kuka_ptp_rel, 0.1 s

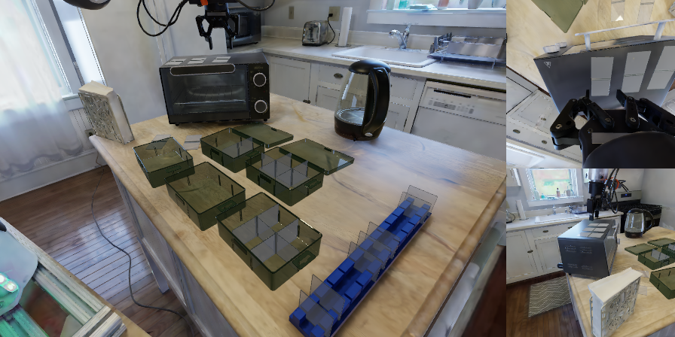R joints -11 51 30 -48 -20 102 -16, 801 56 248, 14 6 -99, -46 89 -1, 66. Camera 9 -560 384, 71 45 -54, 52 -85 -4

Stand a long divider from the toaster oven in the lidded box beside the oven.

PTP_REL {A1 -0.10, A2 -0.01, A3 -0.01, A4 -0.43, A5 0.02, A6 0.35, A7 -0.01}
